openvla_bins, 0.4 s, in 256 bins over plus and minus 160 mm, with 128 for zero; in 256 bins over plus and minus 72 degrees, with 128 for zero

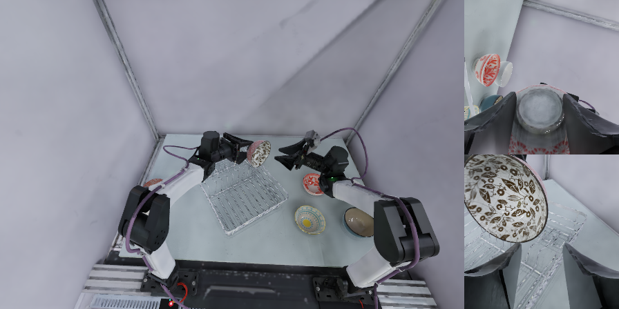R 191 -4 755, -88 -41 24, 47 -69 55, 42. L 67 -28 776, 72 -31 62, 9 -84 -53, 49. Camera 830, -1 -65 -76

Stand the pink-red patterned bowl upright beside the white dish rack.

96 112 129 129 127 127 107 128 128 128 128 128 128 19
